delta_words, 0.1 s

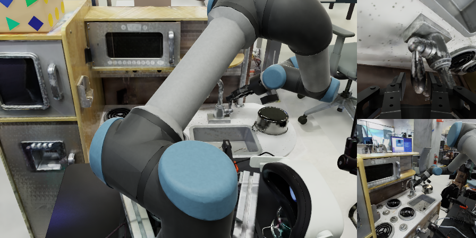R 224 631 1129, -67 64 36, -65 -29 -70, 30. Camera 726, 1 55 84, 100 -1 0

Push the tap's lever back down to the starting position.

R left 7 down 13 away 17 tipnear 9 cw 8 tipleft 5
